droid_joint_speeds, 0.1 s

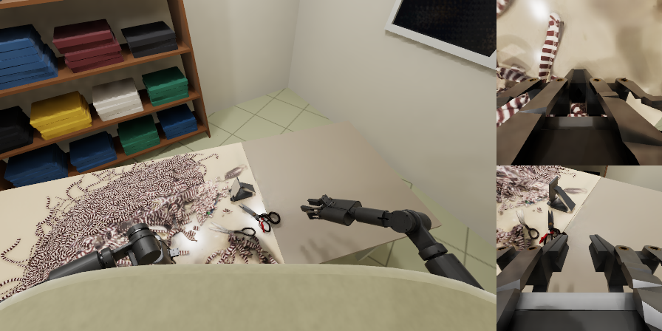R joints -90 64 77 -93 53 49 -40, 544 -224 176, 53 49 -70, 67 -74 -1, 31. L joints -92 -74 144 -88 -11 76 13, 361 322 18, 0 0 -100, -91 -41 0, 0. Torso joints 337. Base. Camera 120 0 943, 64 2 -77, 0 -100 -2

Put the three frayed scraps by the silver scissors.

[0.00, 0.00, 0.00, 0.00, 0.00, 0.00, 0.00, 0.59, 0.00, 0.00, -0.01, -0.10, 0.00, 0.06, -0.19, 1.00, 0.000, 0.000, 0.000, 0.00]
